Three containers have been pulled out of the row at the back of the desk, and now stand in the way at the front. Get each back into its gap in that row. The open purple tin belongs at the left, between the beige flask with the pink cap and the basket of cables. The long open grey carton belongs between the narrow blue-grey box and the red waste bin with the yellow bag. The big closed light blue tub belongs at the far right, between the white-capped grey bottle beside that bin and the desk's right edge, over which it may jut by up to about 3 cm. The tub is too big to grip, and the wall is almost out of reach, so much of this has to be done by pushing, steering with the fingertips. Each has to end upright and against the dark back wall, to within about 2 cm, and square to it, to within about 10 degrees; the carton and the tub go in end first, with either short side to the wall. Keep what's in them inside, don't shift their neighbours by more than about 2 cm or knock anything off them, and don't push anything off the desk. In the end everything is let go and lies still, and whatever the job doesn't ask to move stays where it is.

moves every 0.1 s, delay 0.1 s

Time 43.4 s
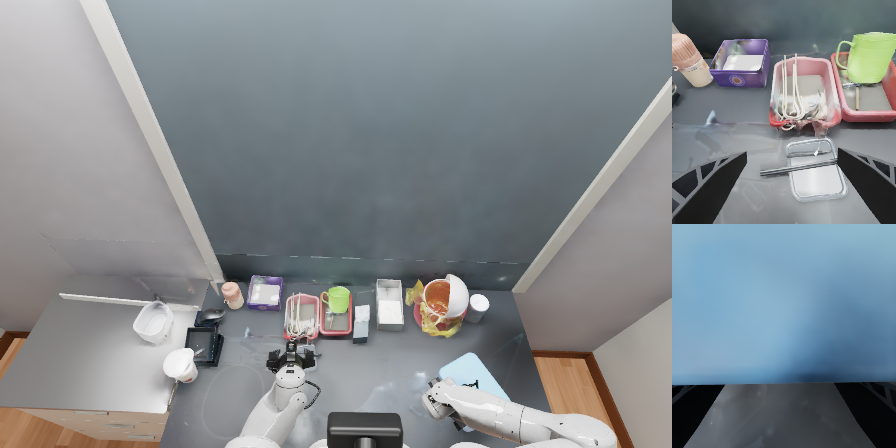C549 R594818326533593517544501410089e631716279 L465796365491572569600509504089e428763255

R508502503500502499500
R511501505
R513500508500503499500
R515499510500504499500
R511499508
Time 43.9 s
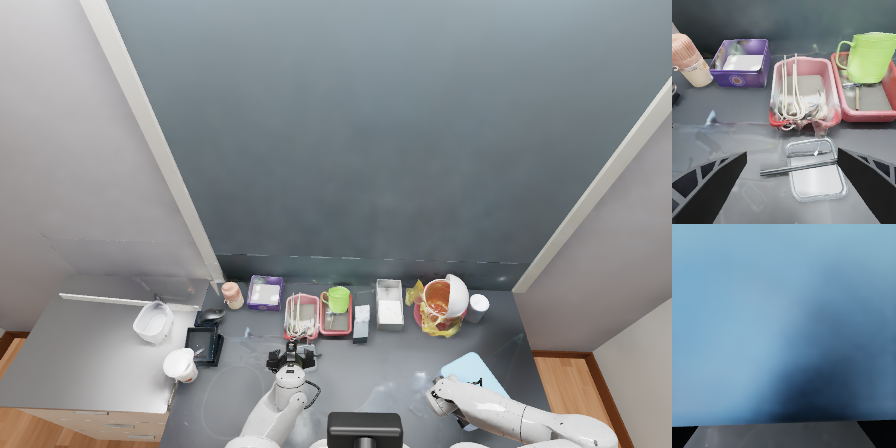C549 R598819327534593515542499409089e631715279 L465796365491572569600509504089e428763255

R510499508501503499500
R512499509501504499500
R515499511501505499500
R514499511501506499500
R515499511502506499500
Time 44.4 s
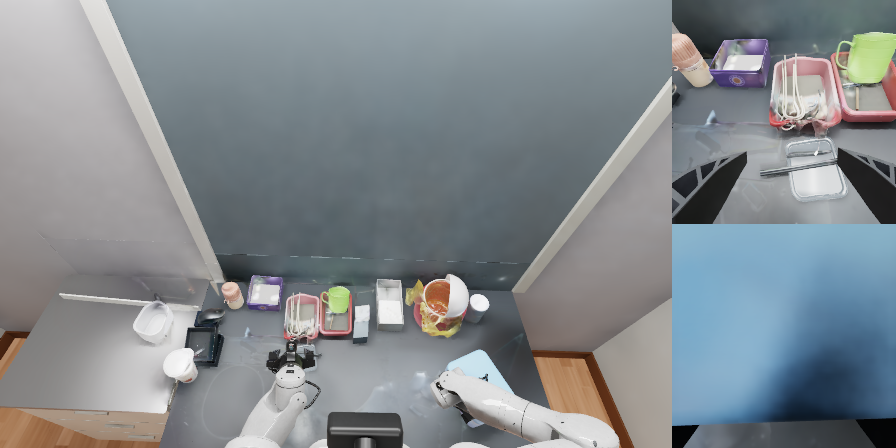C549 R604819331535593513536499407089e631715279 L465796365491572569600509504089e428763255

R514499511501505499500
R514499511501506499500
R511499509501504499500
R511499508501504499500
R513499509501505499500
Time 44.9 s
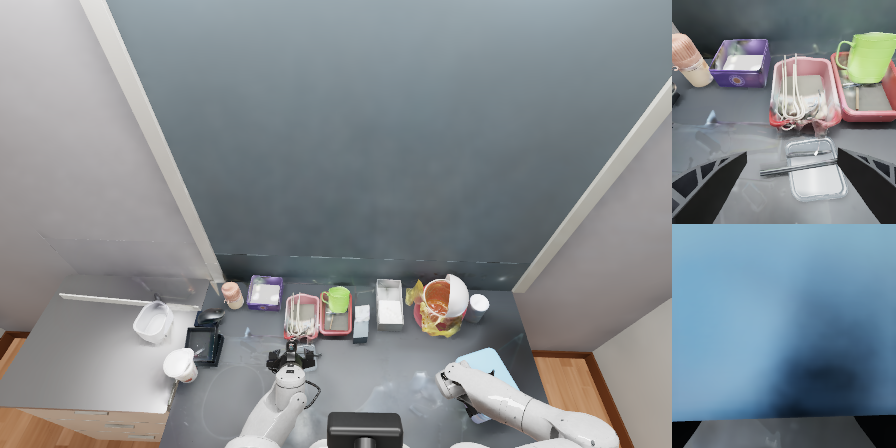C549 R609819334537592510527500404089e631715280 L465796365491572569600509504089e428763255

R515499510501506499500
R514499510501506499500
R514499509501506499500
R515499509501506499500
R513499508501505499500
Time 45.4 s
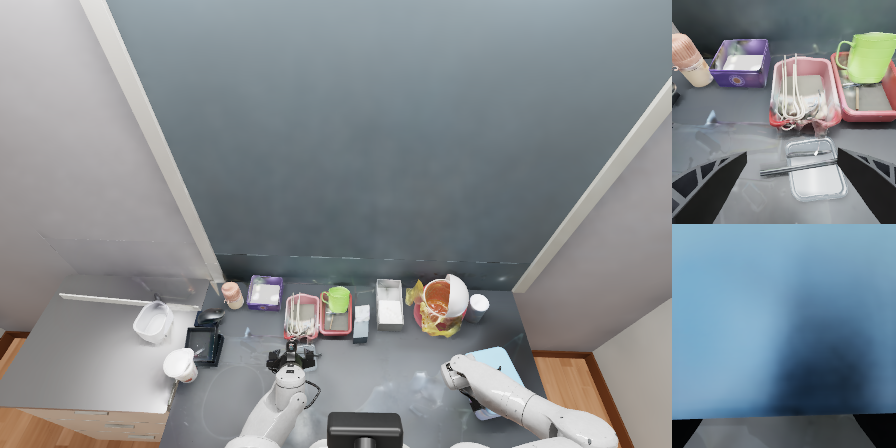C549 R616819338539592507518500402089e631715281 L465796365491572569600509504089e428763255

R513499507500504499500
R513499507500505499500
R516499507501506499500
R516499507501506499500
R516499507501506499500
